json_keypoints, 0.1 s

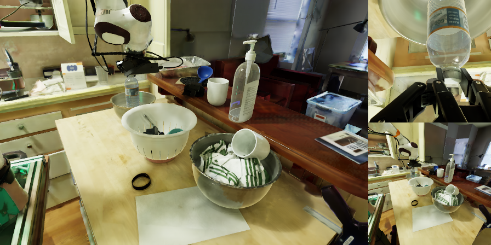R 477 359 236, 2 68 -73, -100 2 0, 28. Camera 278 -590 494, 40 79 -47, 90 -43 4
{"arm": {"points": [475.3, 277.6, 323.7, 500.9, 358.7, 235.8, 453.2, 359.7, 235.7]}}

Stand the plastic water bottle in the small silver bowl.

{"arm": {"points": [477.0, 278.7, 323.0, 488.9, 360.1, 235.0, 468.6, 360.4, 235.0]}}
